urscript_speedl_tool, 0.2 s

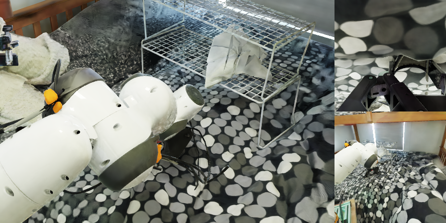R -117 869 998, -55 80 25, -42 -1 -91, 55. Camera 898, 0 58 81, 100 0 0

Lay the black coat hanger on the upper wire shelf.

speedl(in_tool([-0.088, 0.004, -0.108, 0.00, 0.00, 0.00]), a=5)
rq_move(213)
